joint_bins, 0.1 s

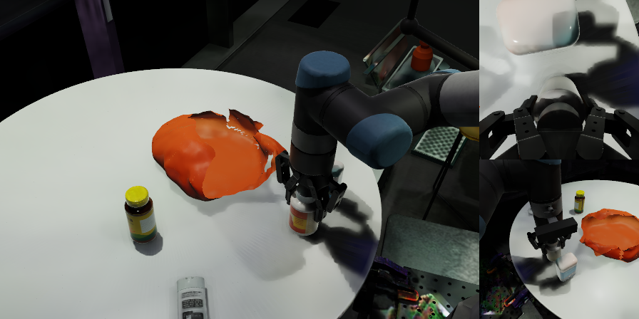R joints -208 -98 131 -124 -90 73, 390 -56 55, 1 0 -100, -98 18 -1, 53. Camera 156 560 736, 39 -64 -66, -85 -52 0

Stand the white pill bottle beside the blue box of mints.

128 126 126 132 128 128 255
